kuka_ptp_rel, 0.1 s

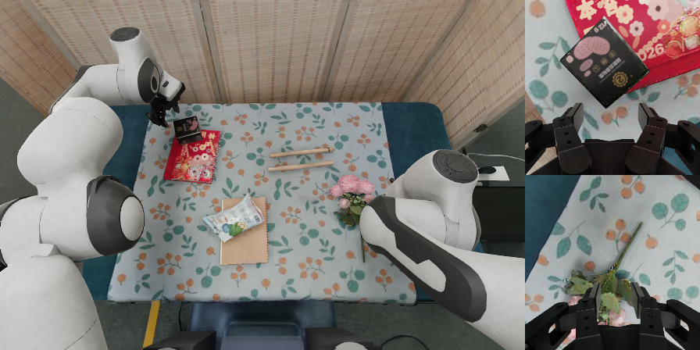R joints 7 -14 -21 -157 -9 144 97, 377 -338 151, 0 0 -100, -51 86 0, 34. L joints 7 54 -6 -64 5 118 73, 769 287 104, 0 -1 -100, -89 46 0, 60. Camera 194 -26 878, 41 0 -91, -3 -100 -1

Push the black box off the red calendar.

R: PTP_REL {A1 0.00, A2 0.00, A3 0.00, A4 0.00, A5 0.06, A6 0.00, A7 -0.04}
R: GRIP(34.1)
L: PTP_REL {A1 0.02, A2 0.00, A3 -0.06, A4 -0.07, A5 0.04, A6 0.04, A7 -0.04}
L: GRIP(60.0)
